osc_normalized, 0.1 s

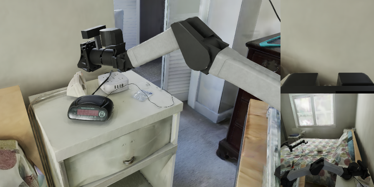R 712 238 290, 91 39 -13, 39 -92 2, 6. Camera -84 498 617, 73 -49 -49, -56 -83 0

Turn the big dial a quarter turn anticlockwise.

[0.001, 0.002, -0.048, -0.002, 0.006, 0.000, 0.73]
